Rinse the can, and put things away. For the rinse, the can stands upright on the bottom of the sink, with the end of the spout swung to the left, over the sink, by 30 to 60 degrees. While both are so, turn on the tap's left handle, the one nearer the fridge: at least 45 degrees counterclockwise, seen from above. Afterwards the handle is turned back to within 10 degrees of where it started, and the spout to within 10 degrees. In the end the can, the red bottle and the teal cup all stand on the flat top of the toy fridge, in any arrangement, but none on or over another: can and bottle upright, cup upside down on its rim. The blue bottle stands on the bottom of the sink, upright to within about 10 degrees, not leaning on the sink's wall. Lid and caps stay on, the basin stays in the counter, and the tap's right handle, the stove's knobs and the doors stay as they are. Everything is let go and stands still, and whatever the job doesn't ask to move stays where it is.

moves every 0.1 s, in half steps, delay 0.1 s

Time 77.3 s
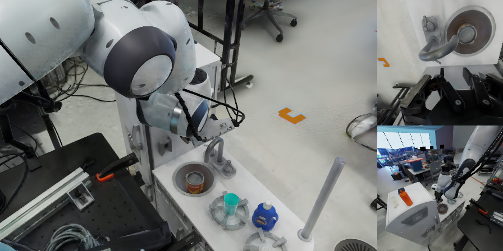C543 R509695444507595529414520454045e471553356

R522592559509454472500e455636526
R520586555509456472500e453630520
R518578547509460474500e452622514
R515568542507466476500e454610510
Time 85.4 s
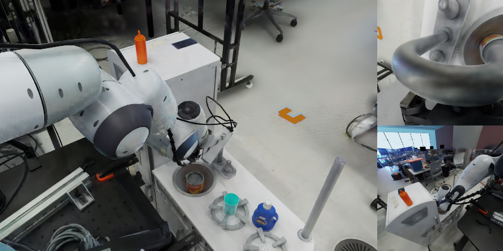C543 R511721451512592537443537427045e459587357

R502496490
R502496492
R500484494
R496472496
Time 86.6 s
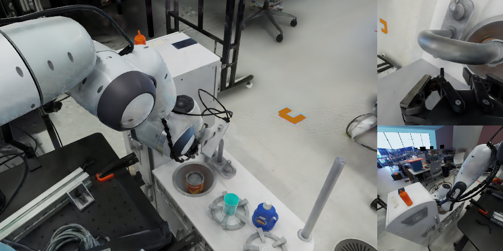C543 R509713449517591537457541420045e461574362

R495482482493476478500
R495480482493474476500
R494484488495482482500
R494488494498488490500
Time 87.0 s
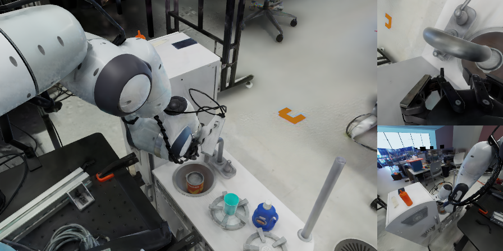C543 R509711447522590537469542415045e459571364

R492492498498494494500
R496494502
R496494502
R496496504
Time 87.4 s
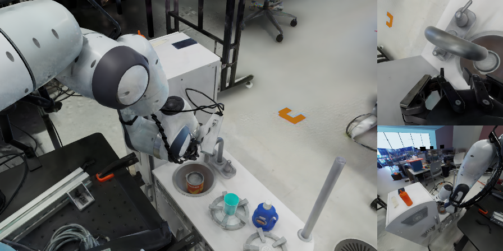C543 R509711446523590536472542414045e458570365

R494496504
R496498502
hold
hold
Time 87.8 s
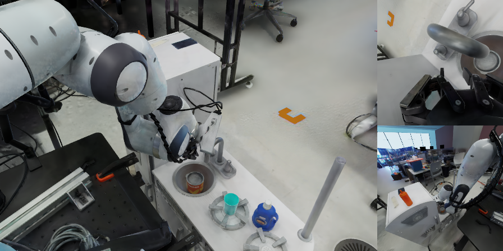C543 R508710447524590537474542413045e457569366

hold
hold
hold
hold
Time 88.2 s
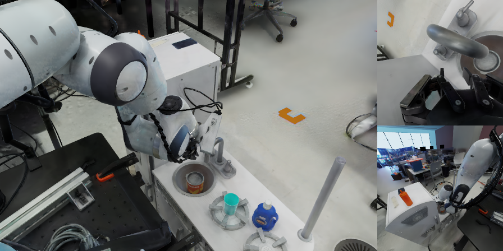C543 R508710446524590537474542413045e457569366

hold
R502504500500502502500e502502498
R506512492498512502500e494508502
R513520484496526504500e482514509
R519530477494540504500e468522515
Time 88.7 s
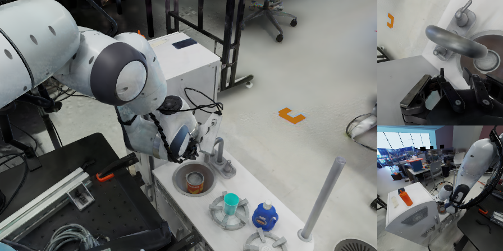C543 R509710446525590536470542414045e456569366

R523536477492548504500e457530519
R525536483494554504500e451538522
R524530495498552502500e449544520
R520526507500546500500e454546514
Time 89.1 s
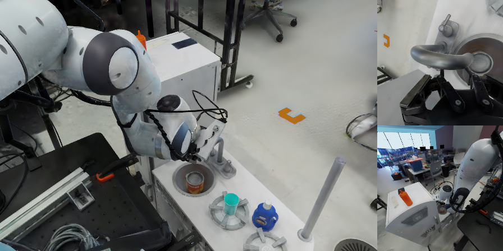C543 R513712441530591527450540423045e451570369

R512524514500534498500e466544507
R508524512500520500500e480540501
R504526510500510500500
R502526506
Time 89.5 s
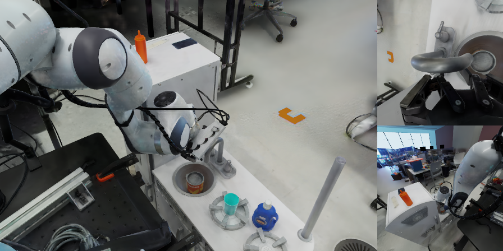C543 R515712442535591522438541433045e446572372

R502526504
R500524506
R500520512
R501508518
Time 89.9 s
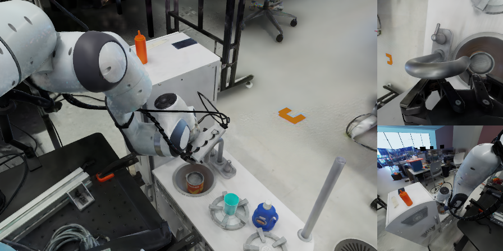C543 R515715440535591520436539434045e446573371

R503500520
R505494516
R504492508
R504494502
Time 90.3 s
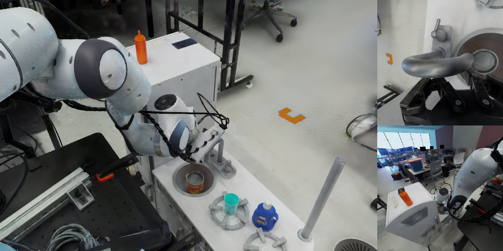C543 R515716443535591521436540434045e446576371

R502496496
R500498494
R498498496
R498498496
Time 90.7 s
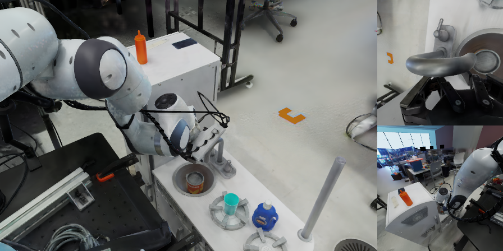C543 R515715443536591522437540433045e446576371

R498498496
R498498496
R498498496
R498498496
R498498496
R498498496
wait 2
R500496500
R500496502
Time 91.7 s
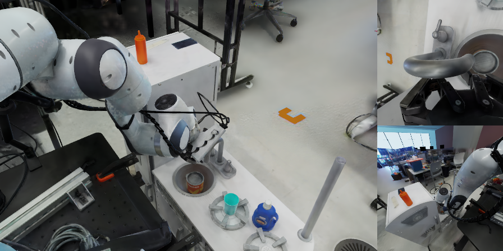C543 R515716442536591521437540433045e446576371

R498496502
hold
hold
hold
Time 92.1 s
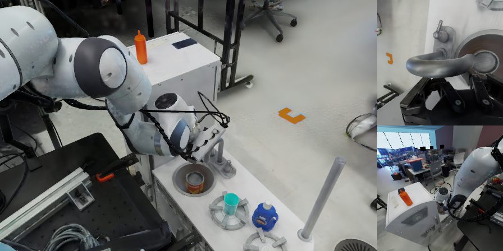C543 R515715442536591521437540433045e446576371

R500508502
R502514504
R504520506
R506526506
R506528508
R508530512
R512532514
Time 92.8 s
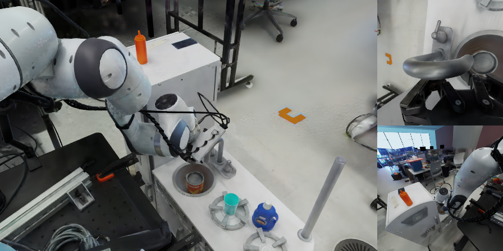C543 R515716442535591520437539433045e446576371

R512532514
R510528514
R508524514
R508520514
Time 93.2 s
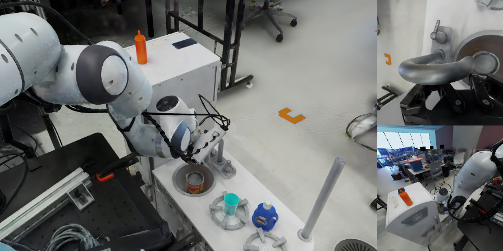C543 R516718442535591520437539433045e446579370

R506516514
R506516512
R506516510
R506512514
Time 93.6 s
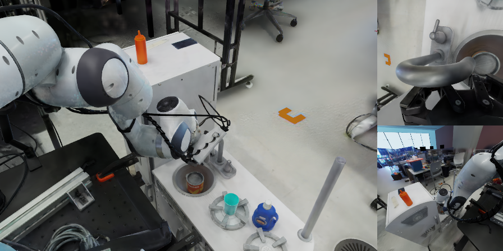C543 R516719442535592520436539433045e446580369

R507502520
R507494524
R505488524
R503488516
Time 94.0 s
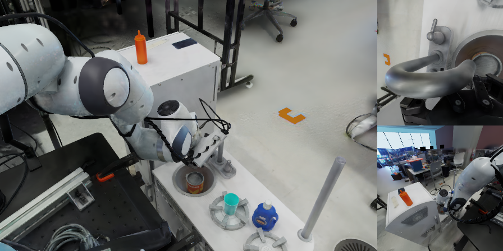C543 R517721443535591521437540433045e446583368

R500492506
hold
R498500494
R498500494
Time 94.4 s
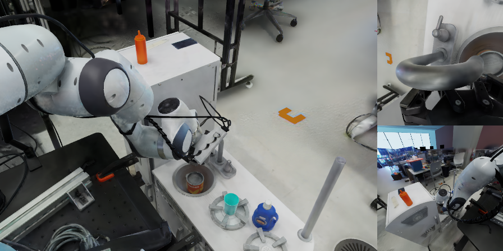C543 R517720444535591522437540434045e446584368

R498500494
R498500494
R498500494
R498500496
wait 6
R496496504
R492496508
R488498510502500502500
R486500512504502504500
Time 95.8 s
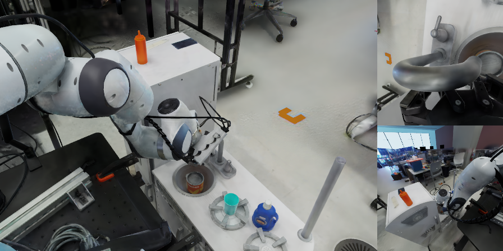C543 R516720444535591522437540434045e446584368

R486500514506502506500
R488500514508504506500
R493500516510504506500
R495500518512504506500
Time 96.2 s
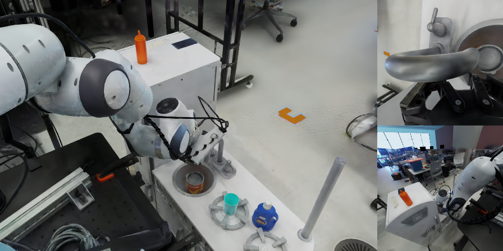C543 R513721445533592523435539435045e447584368

R497500520514504506500
R499498522514504506500
R503498524514504504500
R507498528514504504500
